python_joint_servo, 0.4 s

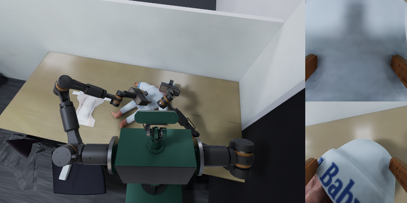R joints 142 -120 51 74 -33 -88 -122, 583 -111 116, 77 -7 -63, -23 -96 -17, 72. L joints -33 72 43 -114 -44 20 -75, 470 63 96, 33 -55 -77, -83 -55 4, 72. Camera -148 8 1141, 49 1 -87, 1 -100 0
right.servo_j([2.472, -2.097, 0.893, 1.288, -0.581, -1.537, -2.125])
right.gripper.move(0.072)
left.servo_j([-0.574, 1.253, 0.758, -1.982, -0.771, 0.355, -1.308])
left.gripper.move(0.072)

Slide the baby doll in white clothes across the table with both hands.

right.servo_j([2.470, -2.102, 0.919, 1.334, -0.590, -1.626, -2.134])
left.servo_j([-0.600, 1.300, 0.793, -1.949, -0.809, 0.275, -1.264])
